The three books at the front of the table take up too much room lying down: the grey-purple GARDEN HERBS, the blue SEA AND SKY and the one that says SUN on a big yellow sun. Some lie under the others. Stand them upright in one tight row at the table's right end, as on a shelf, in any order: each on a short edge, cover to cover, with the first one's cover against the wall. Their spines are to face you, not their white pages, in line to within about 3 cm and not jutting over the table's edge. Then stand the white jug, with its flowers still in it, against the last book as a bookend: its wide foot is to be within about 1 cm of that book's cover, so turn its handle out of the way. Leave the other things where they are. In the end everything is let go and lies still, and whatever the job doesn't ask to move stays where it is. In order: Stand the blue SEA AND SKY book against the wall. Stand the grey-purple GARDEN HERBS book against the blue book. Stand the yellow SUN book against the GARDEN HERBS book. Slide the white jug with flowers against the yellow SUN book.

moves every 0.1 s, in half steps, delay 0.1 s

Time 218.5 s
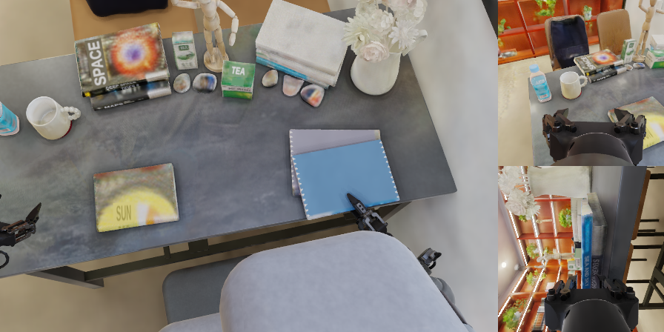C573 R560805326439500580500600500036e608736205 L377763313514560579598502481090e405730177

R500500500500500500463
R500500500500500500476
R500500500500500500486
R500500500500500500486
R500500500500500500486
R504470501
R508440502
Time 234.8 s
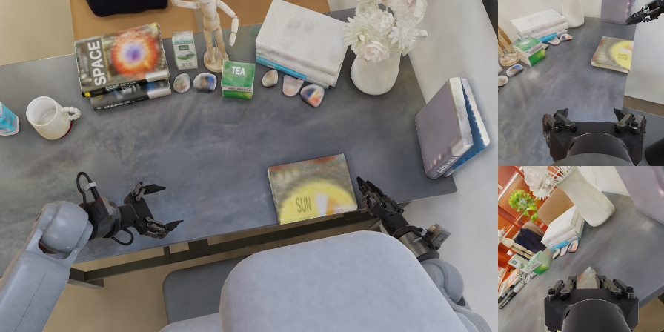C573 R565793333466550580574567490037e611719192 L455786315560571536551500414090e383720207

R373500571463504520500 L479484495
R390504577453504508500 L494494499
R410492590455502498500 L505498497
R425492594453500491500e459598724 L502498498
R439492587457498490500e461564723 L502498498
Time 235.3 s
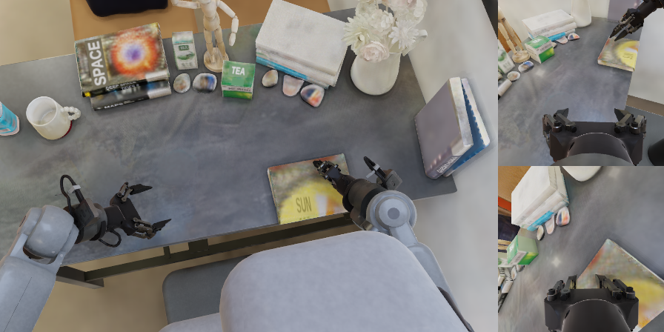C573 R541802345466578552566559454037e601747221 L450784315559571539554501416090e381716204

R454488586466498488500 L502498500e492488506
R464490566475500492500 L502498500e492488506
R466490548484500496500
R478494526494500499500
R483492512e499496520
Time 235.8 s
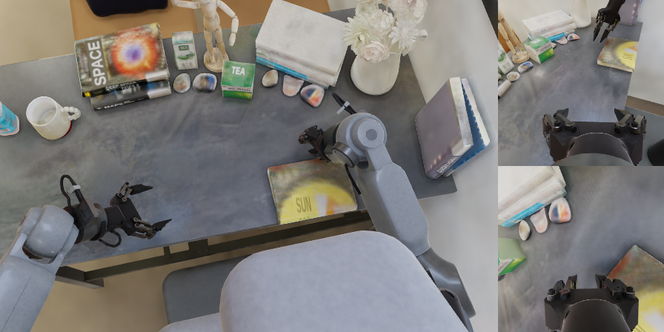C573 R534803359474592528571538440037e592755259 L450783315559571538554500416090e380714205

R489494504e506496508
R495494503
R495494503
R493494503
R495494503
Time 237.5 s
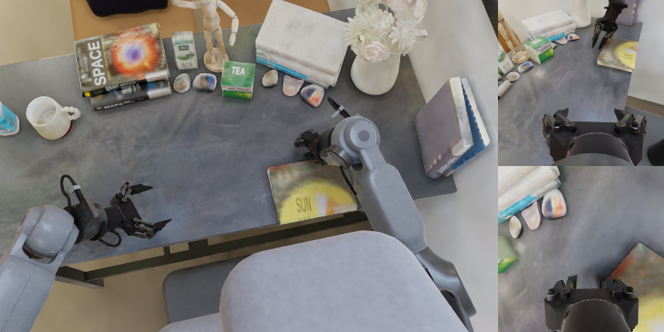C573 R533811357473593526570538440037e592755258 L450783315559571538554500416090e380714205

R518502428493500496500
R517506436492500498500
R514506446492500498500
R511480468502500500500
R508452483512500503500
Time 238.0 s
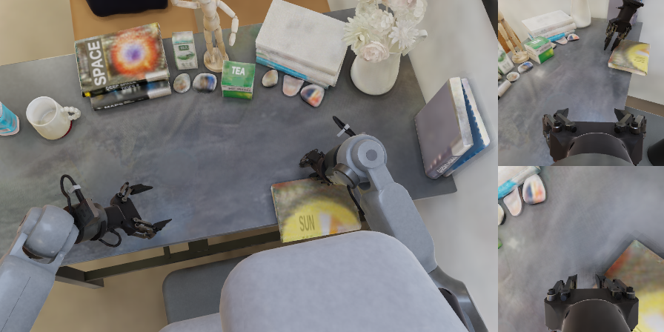C573 R536810343474594522571534438036e597753246 L450783315559571538554500416090e380714205

R515454469525506516500
R522470448535508526500e558444327
R541498411535510528500e554408283
R545508402534512530500
R548518390531514534500
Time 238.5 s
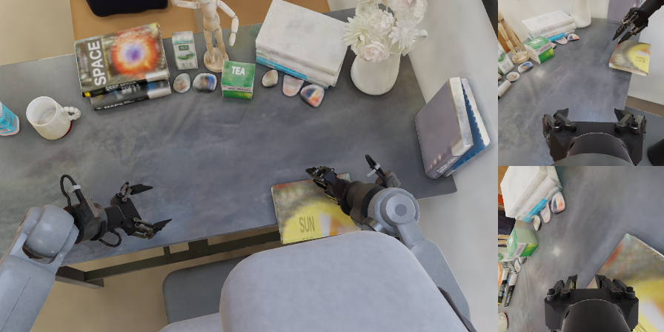C573 R538799336457574551556566451036e606741215 L450783315559571538554500416090e380714205

R546520388531514536500
R552524381533512536500e493378379
R554526373534512539500e500400420
R556532361536510541500e499434451
R555538349537508543500e491476477
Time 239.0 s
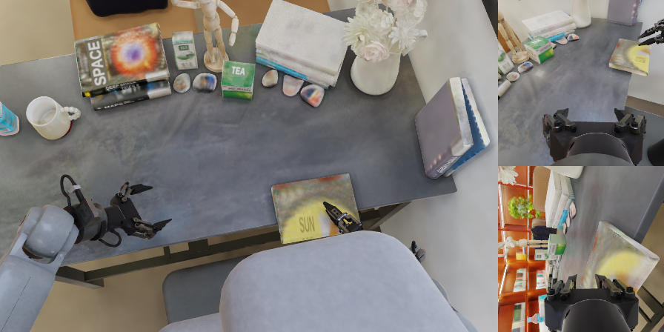C573 R546797315444536574526593475037e604720185 L450783315559571538554500416090e380714205

R542564378533504536500
R528586412530500531500
R510584465516498518500
R497566505508498508500
R478526532505500503500
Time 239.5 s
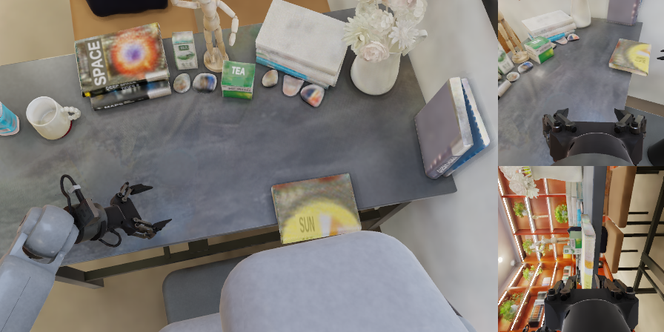C573 R553810295439502579501600499037e601728190 L450783315559571538554500416090e380714205

R466514548
R454496559
R450494565
R455492553
R466494541
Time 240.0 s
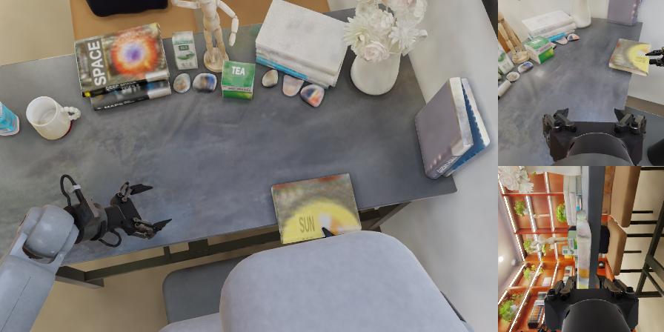C573 R544813308439501579501600500037e597736195 L450783315559571538554500416090e380714205

R481498522
R492498508
hold
hold
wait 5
R500500500500500502463
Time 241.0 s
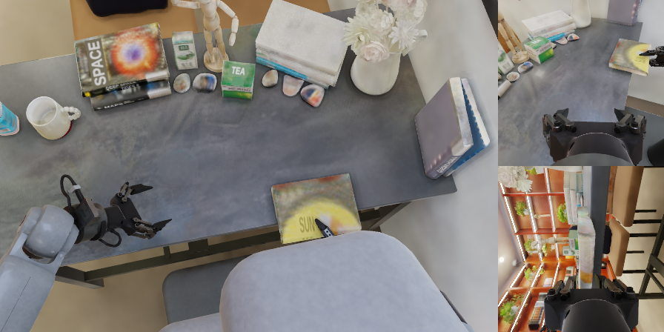C573 R541812312439500579501600500037e596738197 L450783315559571538554500416090e380714205

R500500500500500502463
R500502500500500500475
R500506498498500498481
R500506498498500498481
R500506498498500500481
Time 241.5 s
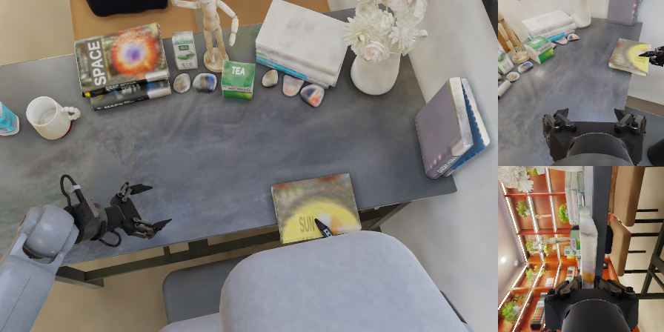C573 R541811312439499579500600501020e596737196 L450783315559571538554500416090e380714205

R504476499
R508448500
R533416508505500479490
R555396521511500461490
R570398526514500450490
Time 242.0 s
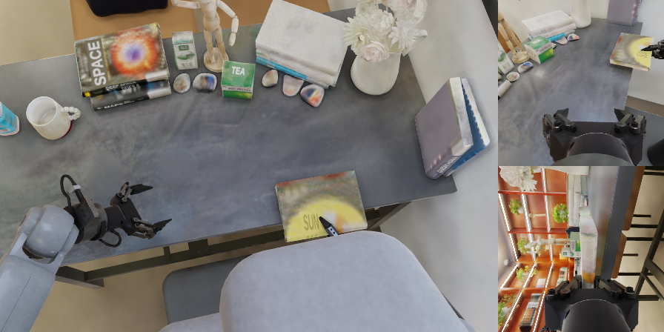C573 R545803313440508580511599499020e599730191 L450783315559571538554500416090e380714205

R572414527513498443490
R572430535513498442490
R572440543513498442490
R571454549513498442490
R572464553513498442490
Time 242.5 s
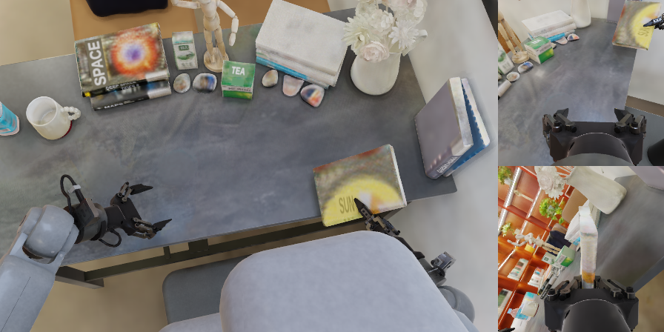C573 R565790321452531582561579506020e609713184 L450783315559571538554500416090e380714205

R571472559511498443490
R570474561513498443490
R569474565513498442490
R567478567513498442490
R565476566513496445490
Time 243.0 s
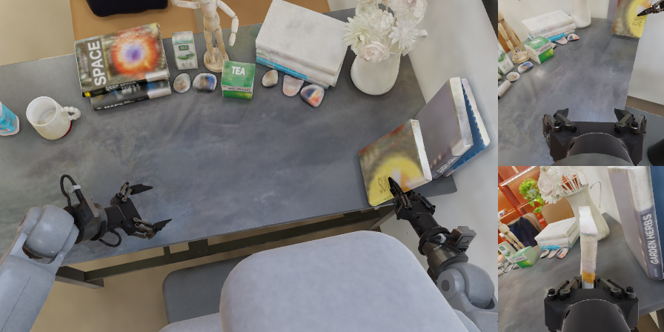C573 R587789335475547585593534509020e616710188 L450783315559571538554500416090e380714205

R567478565512496447490
R568486554508496463490
R562496543507498479490
R561502530505498489490
R554502525
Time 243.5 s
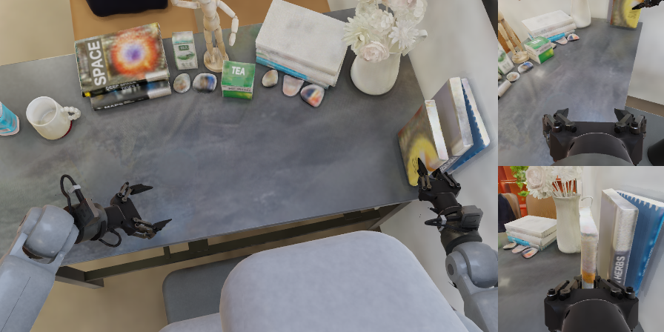C573 R606789346490548587599501510020e621712196 L450783315559571538554500416090e380714205

R543502520
R531504517
R514500511
R505498507
R503498505
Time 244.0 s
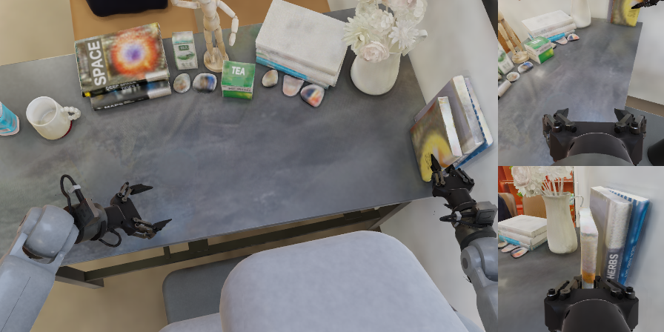C573 R613790349490547588599500511020e623713199 L450783315559571538554500416090e380714205

R502498502
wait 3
R502498502500500500514
R502498502500500500513
R500498502500500500511
R500500500
hold
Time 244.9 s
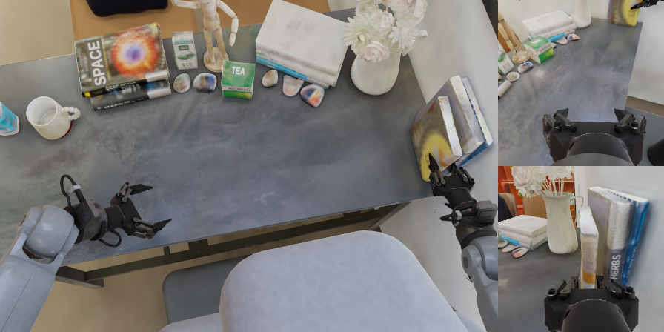C573 R613790349490547588599500512030e623713199 L450783315559571538554500416090e380714205

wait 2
R504498472
R509498443
R506504411498504500500
R497506399498506502500
R450522433495528503500
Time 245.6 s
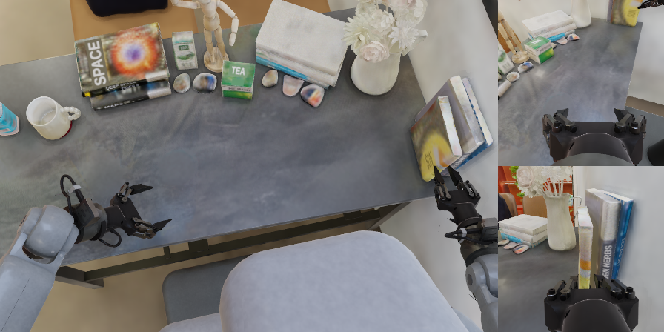C573 R615789338492546588599499510032e619710193 L450783315559571538554500416090e380714205

R412536474493552503500
R395520556500540508500
R425510620502526509500
R470498631505516505500
R485496611505508505500
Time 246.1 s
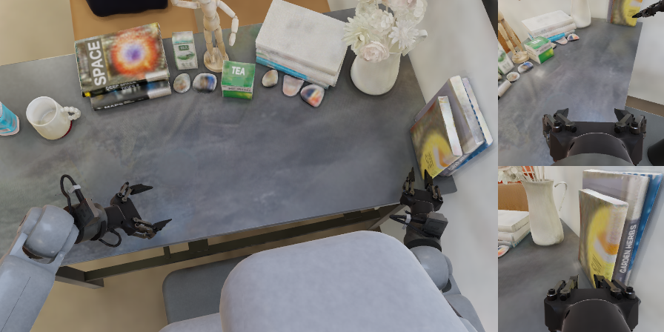C573 R604797344520550584598498478032e605728194 L450783315559571538554500416090e380714205

R513500569
R527494541
R536498523
R537498519
R520498511
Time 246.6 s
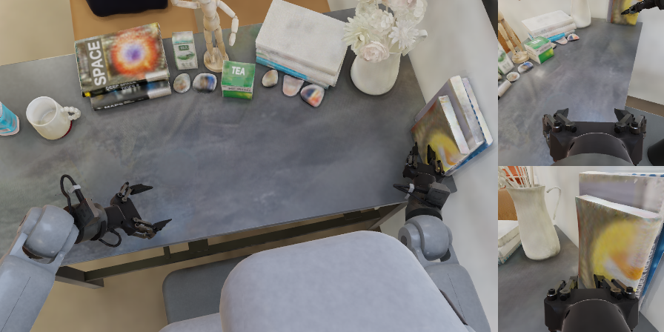C573 R608797358521550584597501476032e605738205 L450783315559571538554500416090e380714205

R516496504
R488488499
R462480497
R420462508504500499500
R385454517508496502500
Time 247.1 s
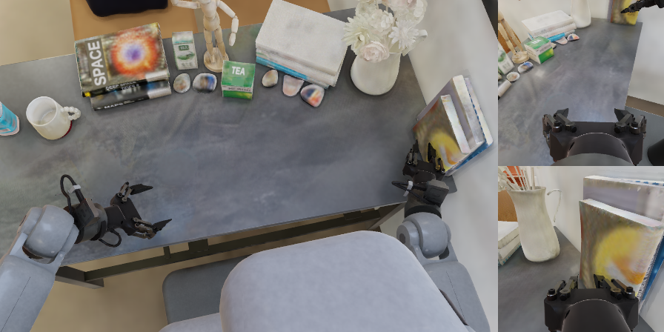C573 R606794358523549584597498474032e604739207 L450783315559571538554500416090e380714205

R383438547516492502500
R395432572521488499500
R415430595528494496500
R426438606532500495500
R445458606530506495500
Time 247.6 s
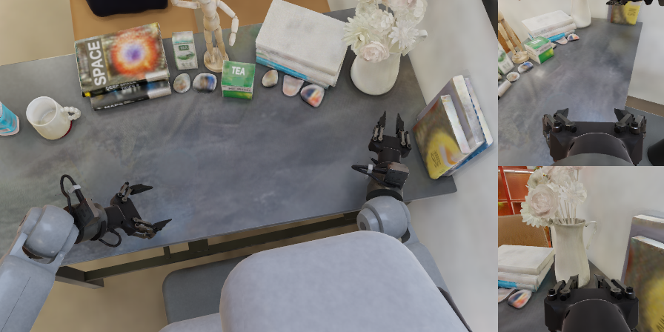C573 R584778374521532592598498478032e597748217 L450783315559571538554500416090e380714205

R462472602528510496500
R474484576521508499500e433538567
R477490554515506499500e444526547
R486498526508504502500
R488500509
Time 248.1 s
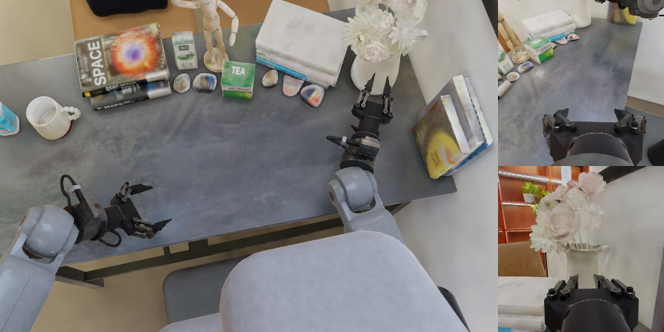C573 R579772394529513595596499471032e585758234 L450783315559571538554500416090e380714205

R490500500
R490498500
R490498500
R492498500
R494498501
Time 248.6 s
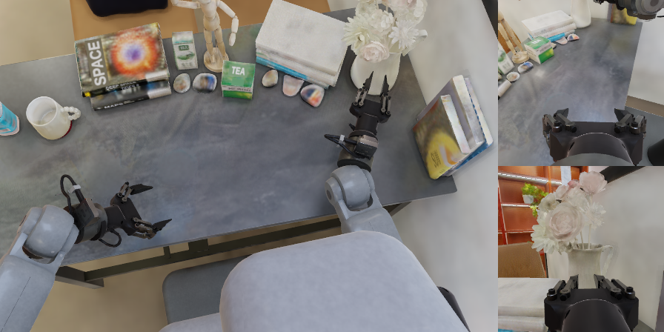C573 R578773394529513595596500470032e584758235 L450783315559571538554500416090e380714205

hold
hold
hold
hold
R499500512502510498540
R497500524505522497540
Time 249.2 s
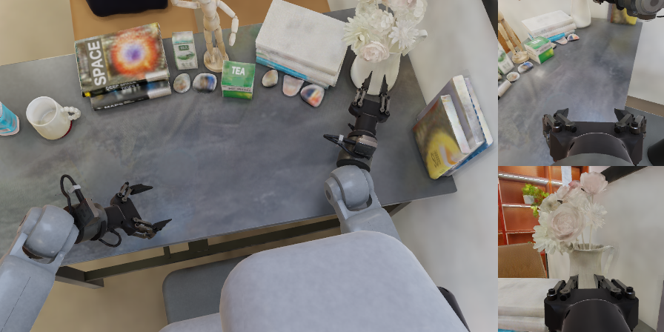C573 R578772394531512594595500469037e582759237 L450783315559571538554500416090e380714205

R487502538504532499540
R485502548506536499527
R492500554506528501516
R502504554502520502506
R520500548500518500500
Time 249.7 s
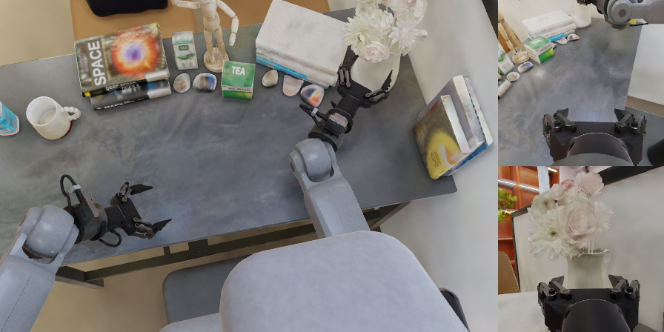C573 R578772404554507584584500446088e564762254 L450783315559571538554500416090e380714205

R525500545500514500500
R527500541500512500500
R530502538500512500500
R527500533500510500500e499486551
R524500530500510500500e500486545
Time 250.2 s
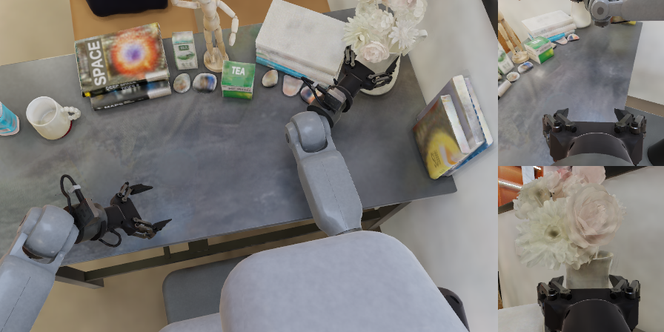C573 R583772414564507577577500436088e558759268 L450783315559571538554500416090e380714205

R521498523500508500500
R517498516500508500500
R511500507
R505502503
R502504498
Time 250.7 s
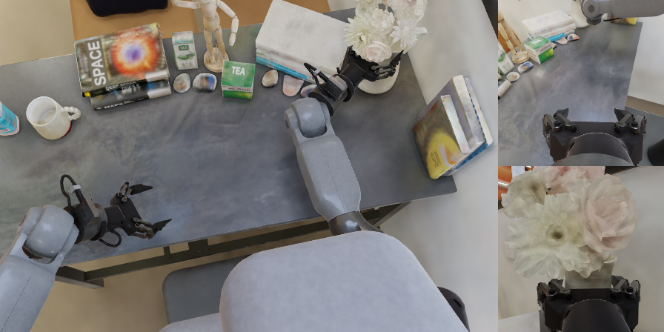C573 R587772418568507573573500432089e557757276 L450783315559571538554500416090e380714205

hold
hold
hold
R502502498500500500460
R502502500500500500460
R500502500500500500460
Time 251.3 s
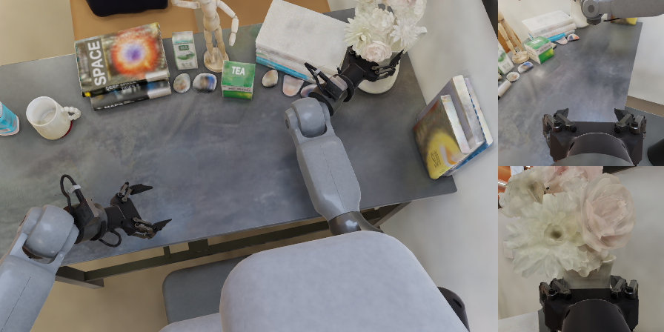C573 R587772418568507573573500431084e557757276 L450783315559571538554500416090e380714205

R500502500500500500460
R500502500500500500460
R500484500
R500466500
R497466479500488500490
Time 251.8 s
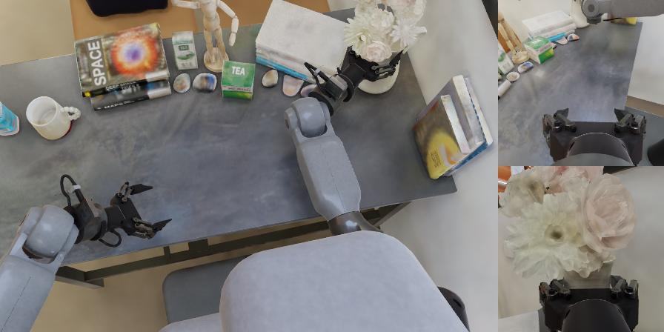C573 R587772418568508573573499432084e559757273 L450783315559571538554500416090e380714205

R494468462504474501490
R497474434504460499490
R497472415505452497490
R500470403505450495490
R506472401505452495490
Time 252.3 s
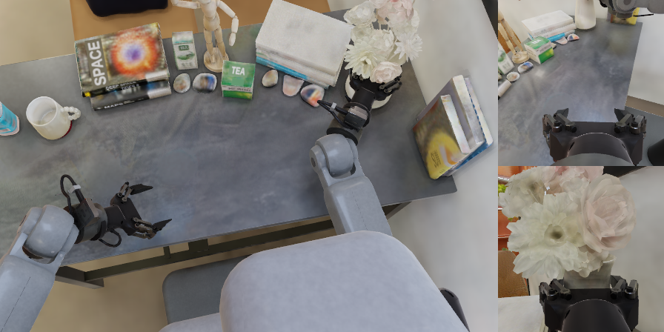C573 R582770405541510591591501459084e576759249 L450783315559571538554500416090e380714205

R514476403505456495490
R518480404505458495490
R524484405503460495490e593420390
R528490406503464495490e578414403
R536492414505470497490
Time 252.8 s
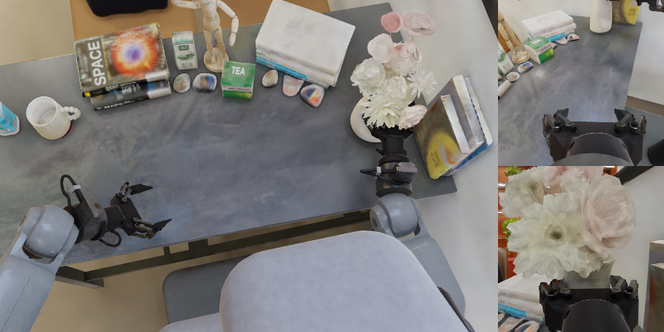C573 R583770380502509600600501498084e604745218 L450783315559571538554500416090e380714205

R534496422503472497490
R542496450503482497490
R550502477501492496490
R538502494
R527506498
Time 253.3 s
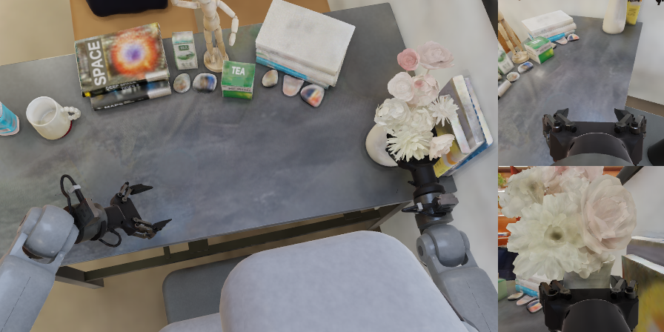C573 R592772366485508599599500515084e616730207 L450783315559571538554500416090e380714205

R514504501
R510504500
R508504500
R506504501
R506504501
R506504499
R506504499
R506504501
R504502501
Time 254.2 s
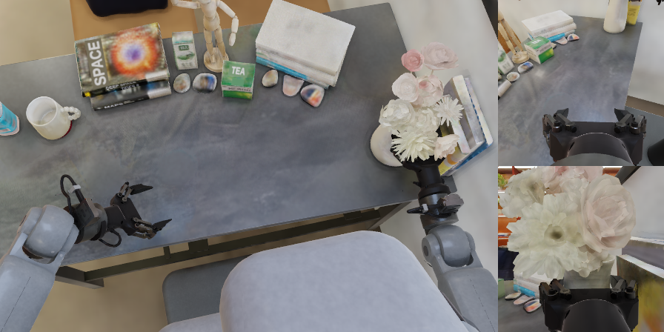C573 R594772366485507599599500515084e616729207 L450783315559571538554500416090e380714205

hold
hold
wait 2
R500502498500500500514
R500502498500500500506
R500502500500500500505
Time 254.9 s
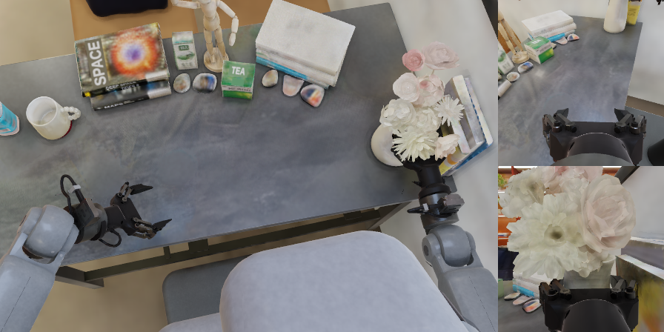C573 R595772366485507599599500515086e616729207 L450783315559571538554500416090e380714205

R496496501
R496496501
R496496501
R496496501
R499496477
R502496453
R507504432
R509508424496500499500
